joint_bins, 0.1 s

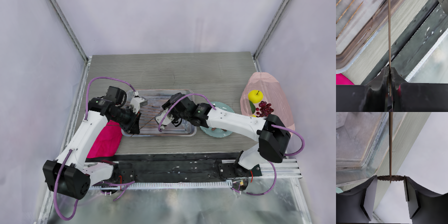R joints 54 88 63 -18 14 -81, 310 -9 171, 62 43 -66, 50 43 75, 45. L joints -18 69 62 -67 32 21, 171 167 171, 6 -58 -81, -70 -60 38, 2. Camera -154 37 941, 47 -1 -88, -5 -100 -1

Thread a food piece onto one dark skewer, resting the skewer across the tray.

130 129 129 128 131 130 128 128 128 128 128 128 128 0
